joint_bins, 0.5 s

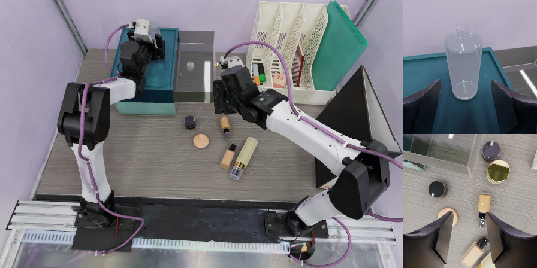R joints 41 89 74 -27 16 20, 343 -55 189, 72 26 -64, 28 -96 -8, 46. L joints -10 119 77 45 1 0, 609 204 204, 98 -18 6, -18 -98 1, 65. Camera -128 7 834, 48 1 -88, 4 -100 1

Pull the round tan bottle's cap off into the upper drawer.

144 104 73 144 148 146 138 132 118 115 134 141 131 195
